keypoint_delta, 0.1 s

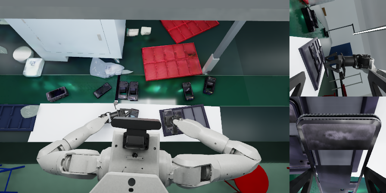R 221 1327 315, -7 96 26, -99 -4 -15, 73. L -92 1268 372, 95 -13 28, -6 -97 -25, 89. Camera 1413, 1 93 36, 100 -2 0

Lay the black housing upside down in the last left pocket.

R499506499493499499513501501 L500500500500496499500504501
